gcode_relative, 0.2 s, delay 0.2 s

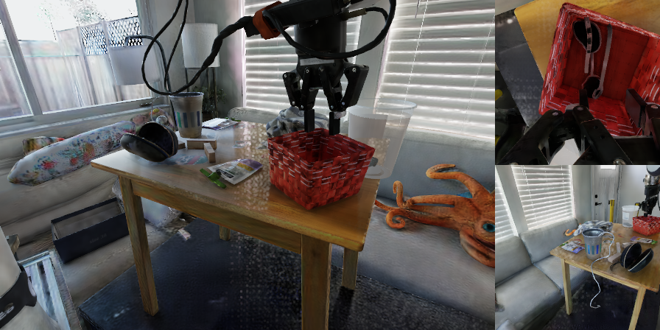R 478 -202 113, 2 -11 -99, 2 99 -11, 44. Camera 102 -429 226, 62 68 -39, 73 -68 -2

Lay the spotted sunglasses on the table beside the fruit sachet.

G91 G1 X-0.5 Y-0.1 Z-6.5 A0.0 B0.0 C0.0 S44.1
